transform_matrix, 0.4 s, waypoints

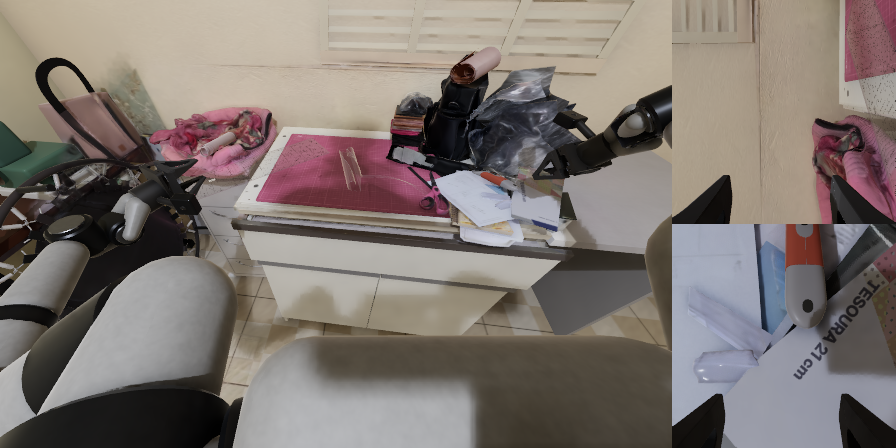R 563 -468 133, 48 14 -87, 28 -96 0, 51. L 545 390 154, 86 -51 0, 0 0 -100, 44. Base. Camera 63 60 472, 69 0 -72, 0 -100 0
right matrix: 0.831 0.277 0.482 0.563 0.240 -0.961 0.138 -0.468 0.501 0.001 -0.865 0.133; gripper: 0.051
left matrix: -0.508 -0.004 0.861 0.545 -0.861 0.002 -0.508 0.390 0.000 -1.000 -0.004 0.154; gripper: 0.044
base: 0.000 0.000 0.000

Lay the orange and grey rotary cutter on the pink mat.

right matrix: 0.831 0.277 0.482 0.563 0.243 -0.961 0.133 -0.467 0.500 0.007 -0.866 0.133; gripper: 0.052
left matrix: -0.506 -0.007 0.863 0.545 -0.863 0.011 -0.506 0.389 -0.006 -1.000 -0.012 0.153
base: 0.020 -0.004 0.006
